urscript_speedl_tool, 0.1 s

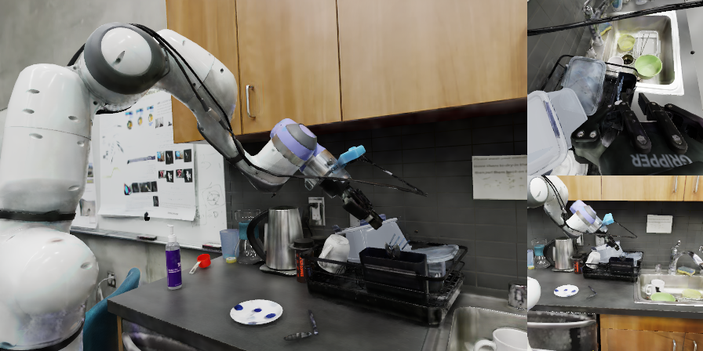R 270 143 773, 64 74 -20, -42 13 -90, 27. Camera 387, 0 2 100, 100 5 0

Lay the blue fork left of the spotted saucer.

speedl(in_tool([0.003, -0.025, 0.019, 0.04, 0.04, -0.11]), a=5)
rq_move(178)
